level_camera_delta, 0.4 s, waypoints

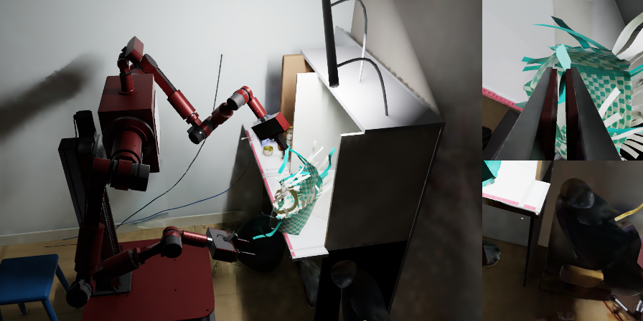R 25 1177 1149, 91 39 13, 24 -27 -93, 92. L 187 1044 1632, 58 77 -25, 60 -61 -52, 5. Camera 1291, 0 56 83, 100 0 0

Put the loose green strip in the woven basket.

R500499502500500500500 L521512481482474502495
